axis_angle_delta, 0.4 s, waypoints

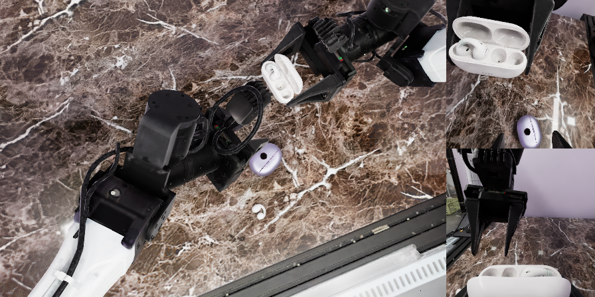R 301 -60 180, -15 99 0, 99 14 -2, 68. L 247 8 169, 11 -81 -58, -95 -25 17, 42. Camera 135 98 757, 18 -7 -98, -37 -93 0

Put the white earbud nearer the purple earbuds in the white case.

right position: -0.2 -0.1 -0.1; rotation: 0.22 0.04 0.97 0.5; gripper: 2.7
left position: -3.0 1.0 -2.5; rotation: 0.99 0.14 -0.01 21.9
